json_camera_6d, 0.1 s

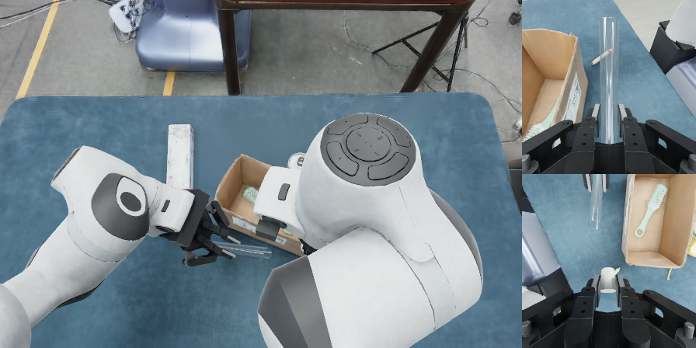R 84 114 557, 2 41 91, 33 -86 38, 18. L -64 144 693, 67 48 57, -31 87 -37, 19. Camera 873, 1 -39 -92
{"right": {"position": [0.084, 0.114, 0.557], "rotation": [-0.943, -0.296, 0.150, 0.331, -0.862, 0.383], "gripper": 0.018}, "left": {"position": [-0.064, 0.144, 0.693], "rotation": [0.678, -0.072, -0.731, -0.311, 0.873, -0.375], "gripper": 0.019}}

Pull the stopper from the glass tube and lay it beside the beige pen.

{"right": {"position": [0.166, 0.103, 0.591], "rotation": [-0.933, -0.358, -0.028, 0.322, -0.870, 0.374], "gripper": 0.000}, "left": {"position": [-0.063, 0.141, 0.694], "rotation": [0.676, -0.067, -0.734, -0.316, 0.873, -0.371], "gripper": 0.000}}
